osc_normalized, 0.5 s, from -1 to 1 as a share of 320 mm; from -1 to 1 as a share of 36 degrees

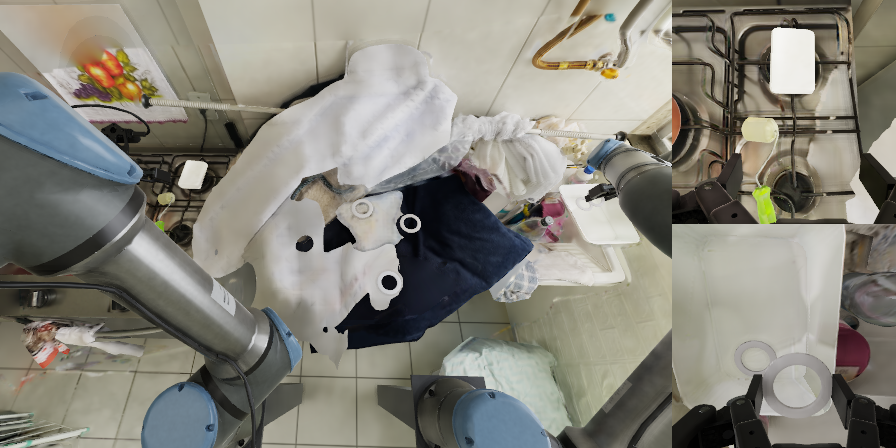R 606 -827 88, 20 2 -98, -9 100 0, 56. L 564 544 210, 37 0 -93, -1 -100 0, 88. Camera 68 -1 901, 47 2 -88, 2 -100 -1

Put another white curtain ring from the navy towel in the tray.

[-0.003, -0.082, -0.188, -0.001, -0.009, -0.033, -0.04, 0.000, 0.000, 0.000, 0.000, 0.000, 0.000, -1.00]
